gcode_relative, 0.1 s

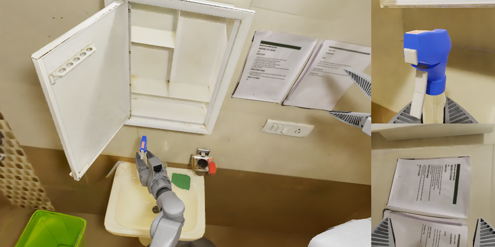R 348 -322 832, 94 1 -33, 33 3 94, 119. L 585 170 327, 94 9 -34, 10 -100 1, 31. Camera -5 332 1257, 58 -32 -75, -31 -94 16

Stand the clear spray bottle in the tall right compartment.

T1 G91 G1 X0.0 Y0.0 Z0.0 A0.0 B0.0 C0.0 S118.5
T2 G91 G1 X-6.8 Y-10.2 Z19.0 A0.1 B0.0 C-2.5 S25.2
